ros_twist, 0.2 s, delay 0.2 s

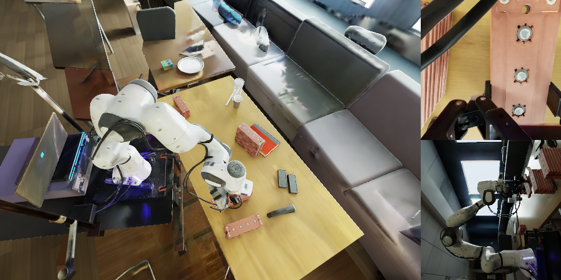R 511 -216 186, 1 -2 -100, -38 93 -2, 61. Camera 379 -481 1173, 6 53 -84, 100 -10 1

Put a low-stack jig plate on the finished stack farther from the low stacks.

twist: {linear: {x: 0.047, y: -0.139, z: -0.012}, angular: {x: 0.02, y: 0.00, z: -0.19}}
gripper: {position: 0.021}
